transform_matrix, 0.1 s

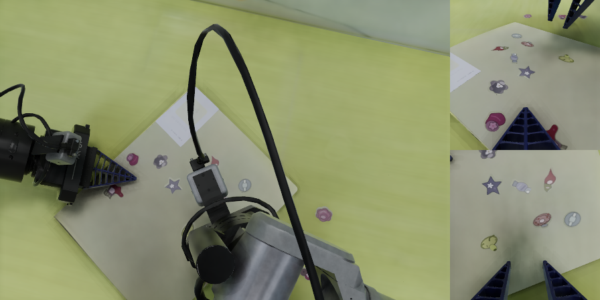R 253 8 57, 30 24 -92, 59 -81 -1, 37. L 301 171 26, 6 -92 -38, -100 -7 0, 0. Camera 162 -12 823, 26 5 -96, 21 -98 0
right matrix: 0.747 0.593 0.300 0.253 0.544 -0.805 0.236 0.008 0.381 -0.013 -0.924 0.057; gripper: 0.037
left matrix: 0.023 -0.998 0.065 0.301 -0.378 -0.069 -0.923 0.171 0.926 -0.003 -0.378 0.026; gripper: 0.000

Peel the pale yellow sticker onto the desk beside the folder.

right matrix: 0.779 0.549 0.303 0.242 0.504 -0.835 0.220 0.031 0.374 -0.018 -0.927 0.052
left matrix: 0.023 -0.998 0.064 0.301 -0.377 -0.068 -0.924 0.171 0.926 -0.003 -0.377 0.026
